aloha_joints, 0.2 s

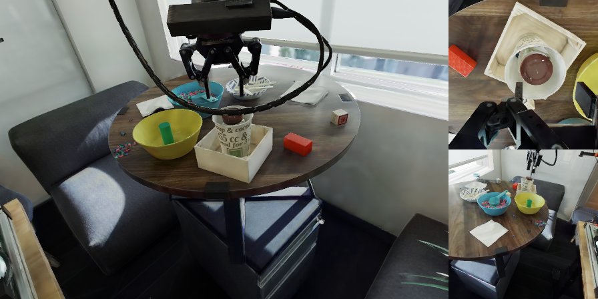R joints 1 6 -26 -113 12 121 -74, 546 -218 175, 7 10 -99, -69 73 2, 62. Camera 233 -571 383, 51 62 -59, 71 -69 -11
[0.014, 0.110, -0.453, -1.967, 0.201, 2.108, -1.299, 0.70]

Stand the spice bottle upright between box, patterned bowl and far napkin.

[0.007, 0.115, -0.455, -1.959, 0.218, 2.123, -1.321, 0.70]
